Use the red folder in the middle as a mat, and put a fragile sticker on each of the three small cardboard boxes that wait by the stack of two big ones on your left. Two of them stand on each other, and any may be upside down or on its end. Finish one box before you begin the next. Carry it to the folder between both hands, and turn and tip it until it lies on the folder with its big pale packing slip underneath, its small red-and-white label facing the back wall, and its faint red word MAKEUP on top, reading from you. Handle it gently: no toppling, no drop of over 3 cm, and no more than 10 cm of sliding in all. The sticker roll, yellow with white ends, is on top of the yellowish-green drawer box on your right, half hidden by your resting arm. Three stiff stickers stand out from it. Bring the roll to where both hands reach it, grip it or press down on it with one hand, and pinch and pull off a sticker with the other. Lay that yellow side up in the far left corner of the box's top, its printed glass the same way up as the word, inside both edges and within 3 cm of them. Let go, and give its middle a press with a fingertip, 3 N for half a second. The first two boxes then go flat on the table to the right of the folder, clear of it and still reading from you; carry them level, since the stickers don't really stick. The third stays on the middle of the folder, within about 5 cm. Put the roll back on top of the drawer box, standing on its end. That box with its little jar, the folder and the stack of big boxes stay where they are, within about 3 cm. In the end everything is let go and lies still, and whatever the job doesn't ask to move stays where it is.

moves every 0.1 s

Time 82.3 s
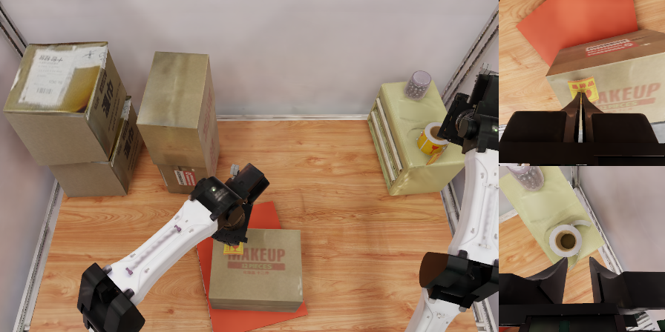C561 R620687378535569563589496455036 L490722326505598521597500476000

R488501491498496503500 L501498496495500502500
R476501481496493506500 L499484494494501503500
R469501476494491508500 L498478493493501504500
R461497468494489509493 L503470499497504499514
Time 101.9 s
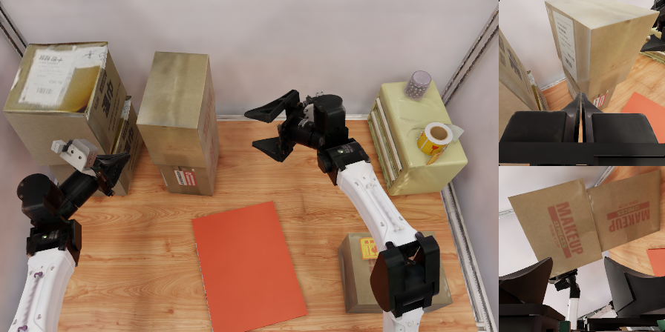C561 R502687382423532555519594472085 L433682362556500583583502444000

R469481529508507513500 L484490536502488499500
R470489526506506512500 L494494532501490498500
R475492526505506511500 L501498528501493498500
R476491528506506511500 L505497529501494498500
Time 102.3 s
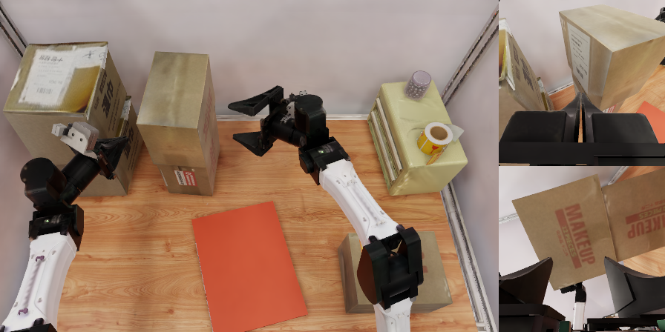C561 R490685387421523557507596471085 L433678372550499586586504450000

R477494525506505510500 L505498528501494498500
R480495521505504508500 L501499524501494497500
R483494518506504507500 L500498521502494497500
R489492516506504506500 L497499517502494498500
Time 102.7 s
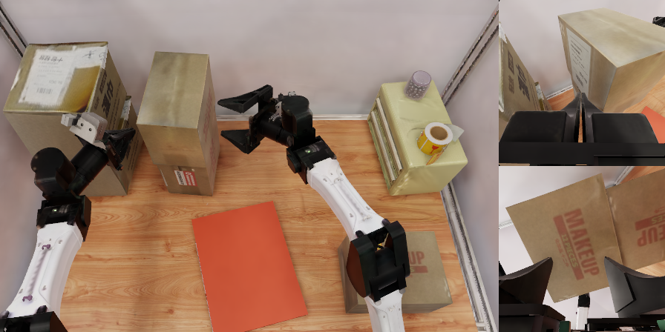C561 R484687390421520558502595470085 L435678376549499587587503451000

R495489513507504504500 L497499514502495498500
R498487510507503503500 L497498511502496498500
R499485508507502502500 L497498509502497499500
R499484506507502501500 L497499509502497499500
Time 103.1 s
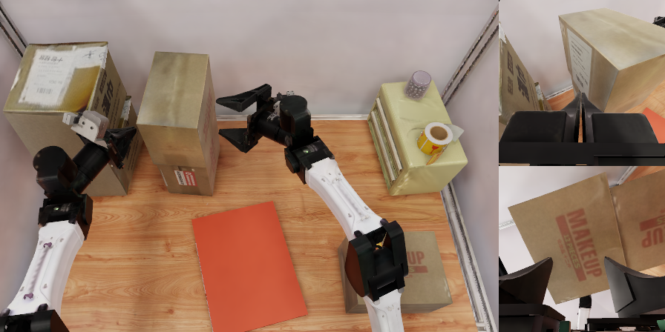C561 R483686390421519558501595470085 L435678377549499587587502451000

R500483505507501500500 L498499509502498499500
R500487505506501500500 L498500509502498499500
R500488505506501500500 L498500509502498499500
R500490505507502500500 L498500508502498499500
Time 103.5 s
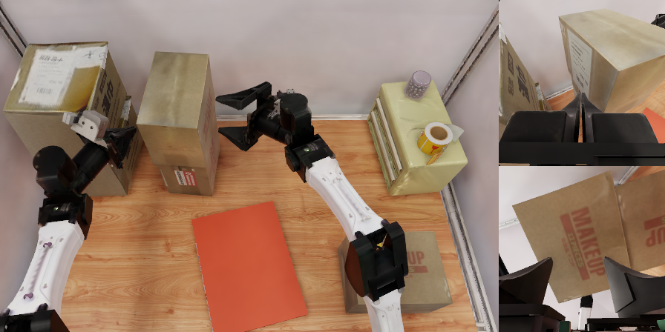C561 R483684390421518558501596471085 L435678377549499587587503451000

R500491505507502500500 L498500508502498499500
R500491506507502500500 L498499507502498499500
R500491505507501500500 L498497506502498499500
R500490505506501501500 L498495503502498499500
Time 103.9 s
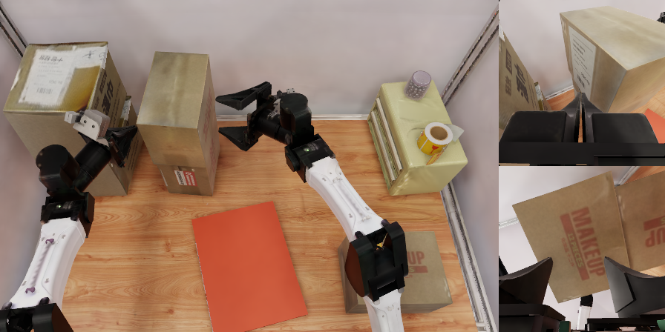C561 R483683390421518559501596472085 L435679379548499588588502452000

R499491505506501501500 L498494502
R500494504504501501500 L499497500
R500499504
R499503503
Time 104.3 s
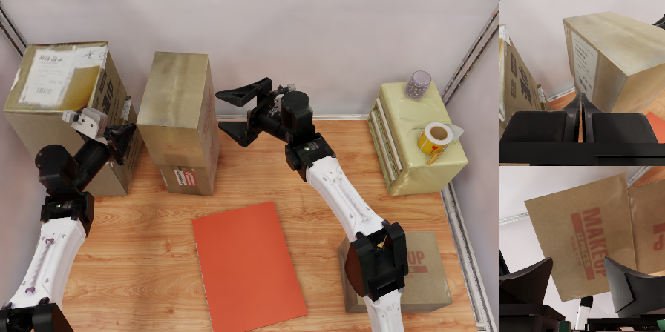C561 R483680391421514560500597477085 L435678379547497588588502453000

R499505502
R499506502
R499507501
R500506501
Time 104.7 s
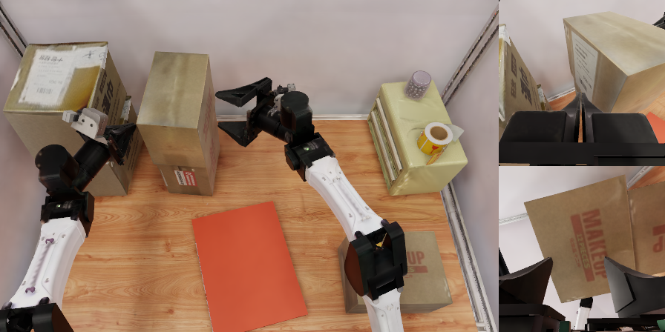C561 R483681391421514560500597477085 L435677379547497588588502453000

R500503500
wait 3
R495500500 L502501506500499500500
R490500501499501500500 L503500514500497500500
R490500500 L506500519
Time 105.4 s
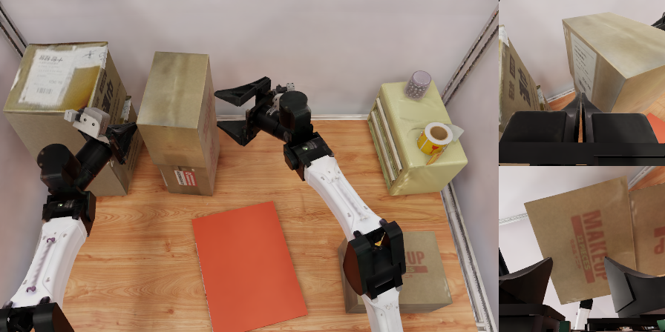C561 R483681392421514560500597478085 L436677380547497588588502453000

R492502499 L507501523500498500500
R496504499 L507504523499501500500
R500504501 L507504523499504500500
R501504502 L507503523499506501500
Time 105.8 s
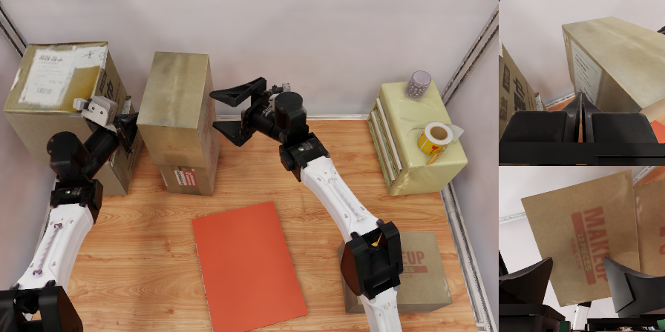C561 R480680391421513560500598478085 L438677387547496588588503453000

R501505501 L509504521499509501500
R498505502 L511504517498509501500
R494504502 L512505513498508500500
R486503499498499500500 L517506506498508500500
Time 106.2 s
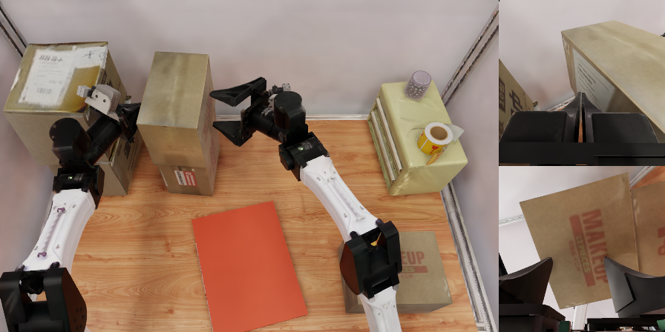C561 R480681392422514561500597477085 L440676393552496585586503448000

R479501494499497500500 L523506500498509500500
R474500486500494501500 L530504493498512500500
R472499480500491502500 L535502489498515499500
R473499479501491502500 L536491485501516500500
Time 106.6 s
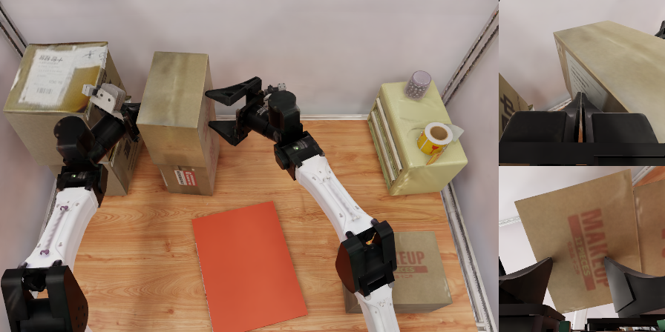C561 R477681392422515561500597477085 L442677393554496584584503446000

R472497479501490503500 L537480480503517500500
R473495479501490503500 L537476480503516500500
R473493479500490502500 L536472479504516500500
R474490478500490502500 L536469479504516500500
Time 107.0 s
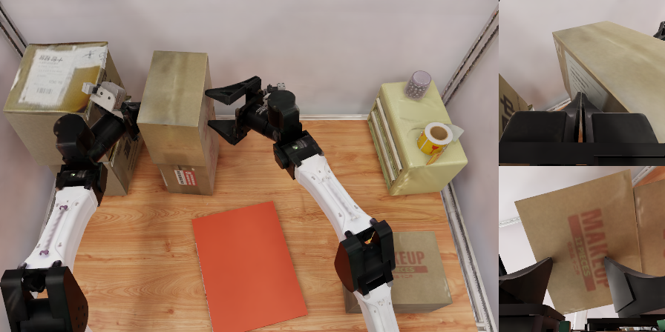C561 R477681393422515561499597476085 L442676393554497584584502446000

R474487477500490501500 L536465478504516500500
R475484477500490501500 L535462478504516500500
R476483477500490501500 L535461477505516500500
R476482476499490501500 L534459476505515500500
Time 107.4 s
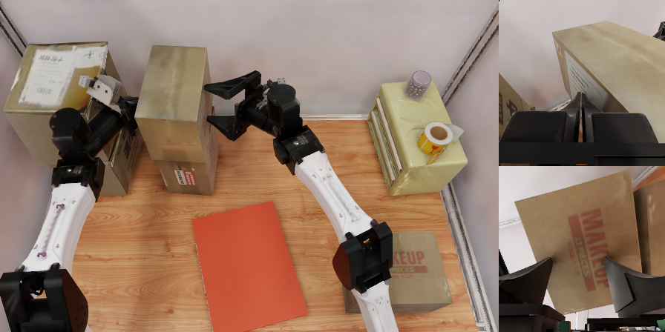C561 R477677393422515561499597476085 L442672394553497584584502447000

R477482475499489500500 L534459475504515500500
R478478472500488501500 L535456471504515501500
R480473469502486501500 L536452467505516501500
R483470463504485502500 L538459463505516501500
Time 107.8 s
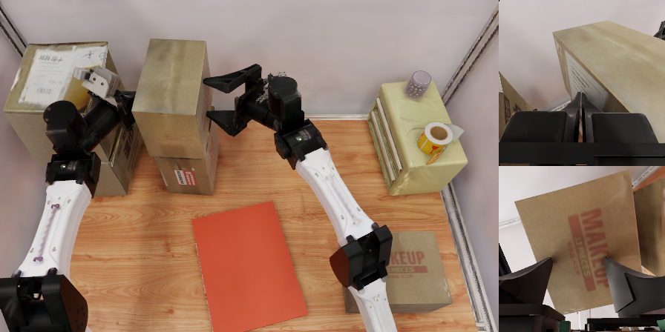C561 R477671392422515560500597475085 L442666393553498585585502447000

R485466460507485502500 L540466460505517502500
R487471457508484502500 L543478456503518502500
R489469452510483503500 L545485453502519502500
R490469445510480502500 L546486447502519502500
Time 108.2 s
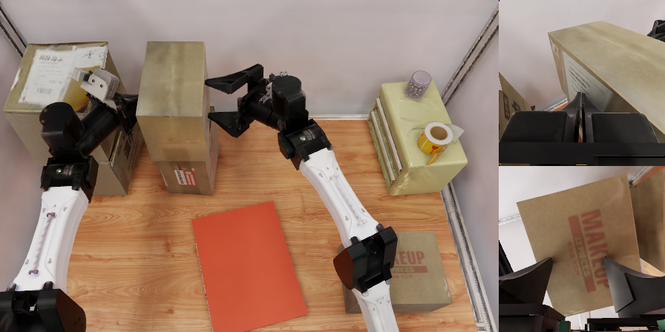C561 R479670390420516558501597474085 L444664387554501584584501446000

R490468441510479502500 L546485444502519502500
R492468437511477502500 L545486441502517503500
R493470434511477502500 L544489440501516503500
R495472428511475502500 L542492437500515503500
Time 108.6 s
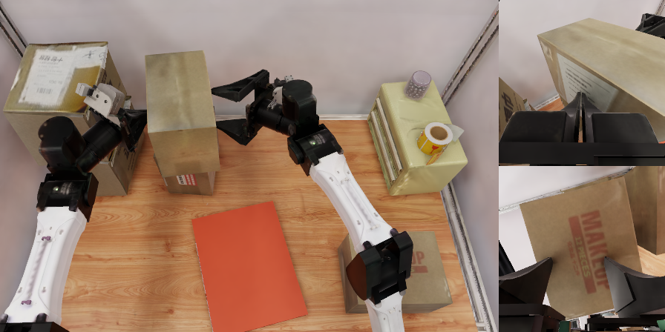C561 R483669383416517552503597474085 L449663375557504582582502443000

R495473423511473502500 L540494436499514503500
R490472432511475502500 L534495450500513502500
R486472441511477503500 L529495465501511501500
R488474439510476502500 L528497466501511502500
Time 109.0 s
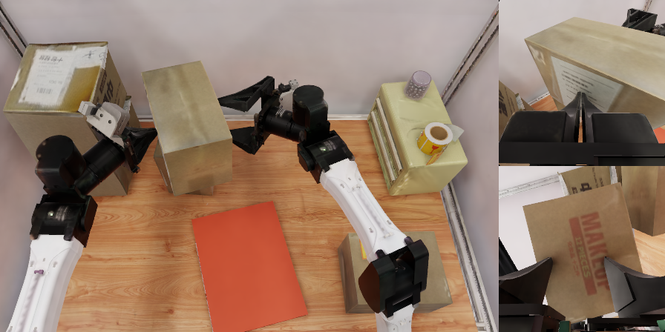C561 R486667375413516546505597476085 L453661363559507581581502441000

R492480431509475501500 L530504459499511503500
R495481426508473501500 L531505453498511503500
R492475432509475502500 L528498461501511502500
R494473429509475503500 L526494460502509502500
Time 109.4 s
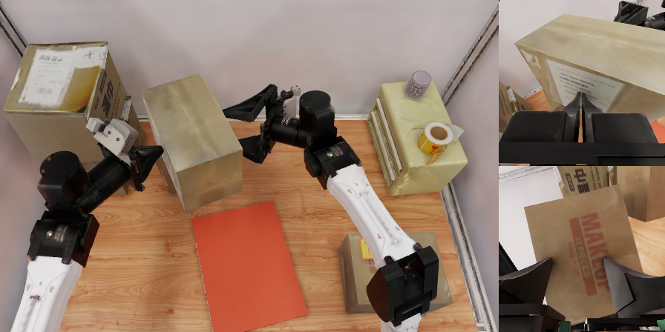C561 R488668369410518540509597477085 L457662353560511579579502439000

R497478426507474502500 L525499459501508502500
R500484423505473501500 L525504457499507503500
R502482419505471501500 L525500453500506503500
R499480429506474502500 L519498468501506502500
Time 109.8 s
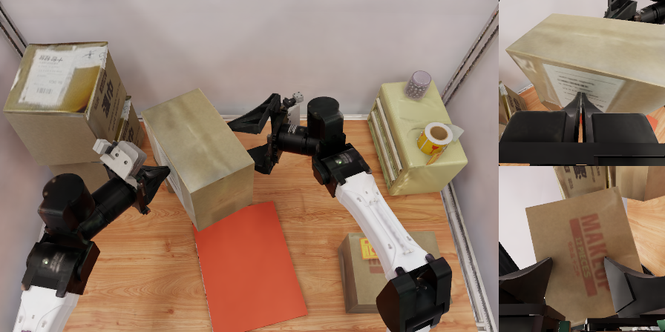C561 R491668361408519533512597477085 L462662342561514578578502438000

R502482426505474502500 L518499469501504502500
R501485430505475503500 L515500475501503502500
R505490425504473503500 L519502470
R506490420505470503500 L522499465502501500500
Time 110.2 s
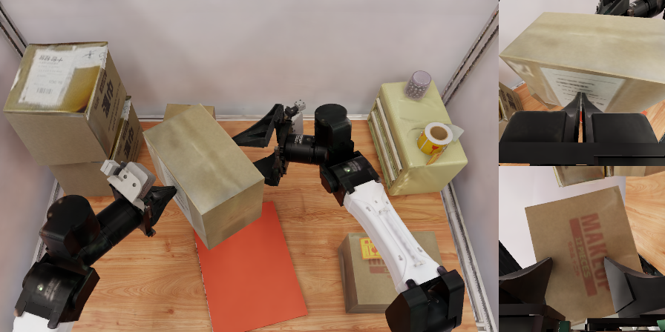C561 R494668352405520525514597479085 L466662332562518576577503436000

R506490422506469504500 L521496468503501499500
R503503429505468504500 L521497475505500496500
R499517436503466505500 L520499484507499494500
R498525443501467504500 L518501493508498494500
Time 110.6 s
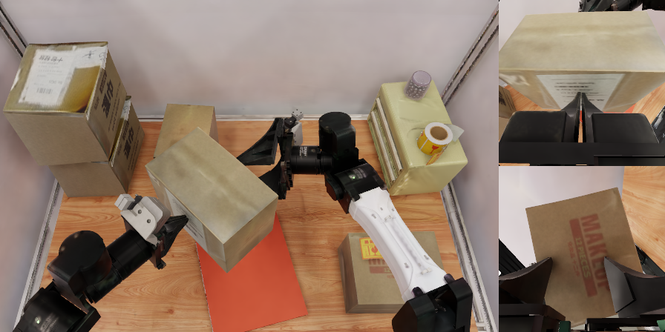C561 R496671342403520511518597484085 L473666317565520573574504433000

R495532449501467505500 L518506500509498493500
R492537455500466506500 L517508505511497492500
R491541459499466507500 L516508508512497491500
R489543459497467507500 L516509510512497491500
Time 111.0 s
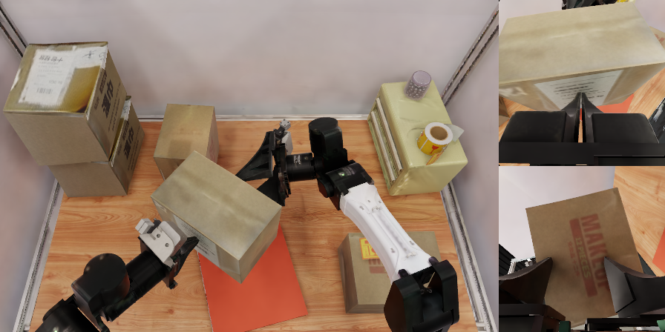C561 R495685340402521497521597487085 L476679312565525572573504432000

R487539458497468508500 L516505511512497490500
R486531457498469509500 L515502513513496489500
R485524457498470510500 L514500514514495489500
R484521457496471511500 L513498516514494489500
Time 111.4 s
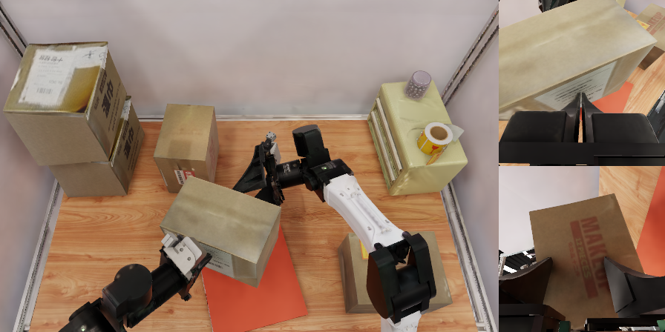C561 R493701341404524484526596490085 L481695309568531567570504428000

R485519457494473511500 L511498519513493489500
R486514459492476511500 L509495522513492490500
R487507460492479510500 L507492525512491491500
R488500462492482510500 L505487526513490491500
